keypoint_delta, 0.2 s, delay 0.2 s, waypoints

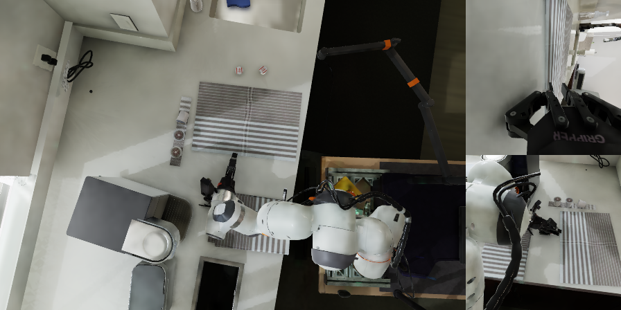R 6 1394 100, 21 42 88, 10 -91 41, 24. Camera 1429, 0 100 8, 100 0 0

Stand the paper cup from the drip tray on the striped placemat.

R497418459447521491487516500
